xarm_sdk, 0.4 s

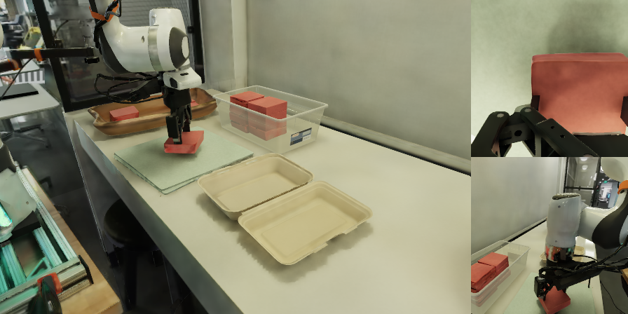R 456 48 45, 1 0 -100, 76 64 1, 78. Camera 25 -689 409, 58 68 -45, 75 -66 -5
arm.set_servo_cartesian([456.5, 47.7, 45.5, 179.2, 0.3, 130.1])
arm.set_gripper_position(747)

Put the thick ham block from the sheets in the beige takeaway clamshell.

arm.set_servo_cartesian([442.0, -26.1, 76.2, 180.1, 0.0, 140.5])
arm.set_gripper_position(361)
